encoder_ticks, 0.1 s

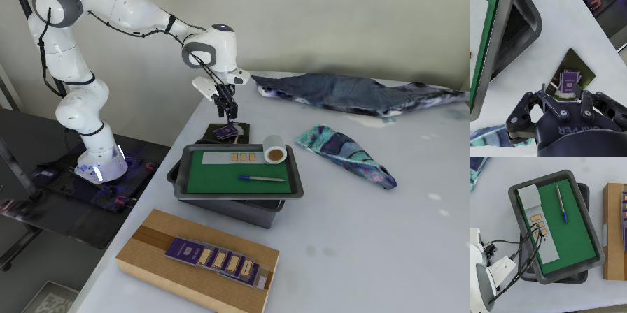R joints 17 -5 5 -129 1 125 -28, 473 195 135, 0 0 -100, -75 66 0, 70. Camera 805 -671 714, -25 73 -64, 95 32 0
2242,1990,2108,577,2057,3473,1726,70

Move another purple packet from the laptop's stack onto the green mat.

2260,2026,2129,565,2053,3522,1768,69
